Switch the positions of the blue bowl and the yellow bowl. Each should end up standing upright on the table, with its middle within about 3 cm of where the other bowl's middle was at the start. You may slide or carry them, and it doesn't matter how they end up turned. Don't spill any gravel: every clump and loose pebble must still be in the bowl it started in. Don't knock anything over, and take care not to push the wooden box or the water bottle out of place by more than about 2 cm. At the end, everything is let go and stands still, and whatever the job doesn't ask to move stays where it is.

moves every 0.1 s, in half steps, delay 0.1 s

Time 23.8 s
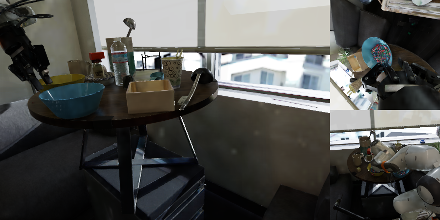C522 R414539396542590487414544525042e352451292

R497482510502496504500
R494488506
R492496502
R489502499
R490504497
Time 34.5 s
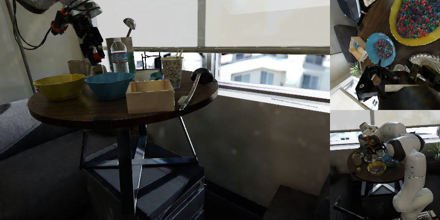C522 R440532448533590471438544565087e384451354

R479474484498498508500
R479474484499498506500
R482476487499496506500
R485482489
R491490492
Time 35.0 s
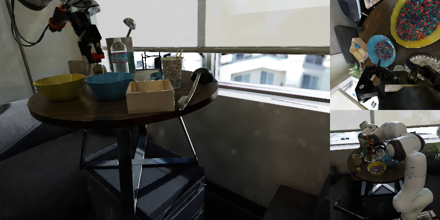C522 R438530446531590470436543564089e383451353

R496500495
R501506498
R502508497
R504508498
R503506499
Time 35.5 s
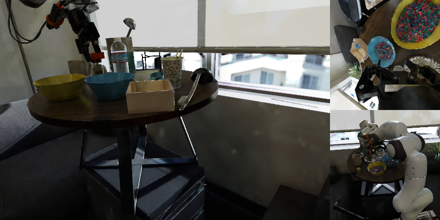C522 R437528445530591470435542563089e383450352

R503504502
R502502504
R502502504
R502502504
R502502504
R501502505
R501502505
R501502503
R501502503
hold
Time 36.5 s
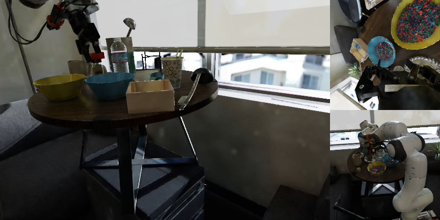C522 R437529445530591470435542563089e383450352

hold
hold
hold
hold
hold
